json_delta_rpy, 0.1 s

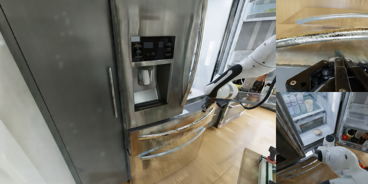R 452 -389 198, 17 -8 -98, 24 97 -4, 0. Camera 278 554 768, 65 -62 -43, -70 -72 -2

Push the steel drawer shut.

{}
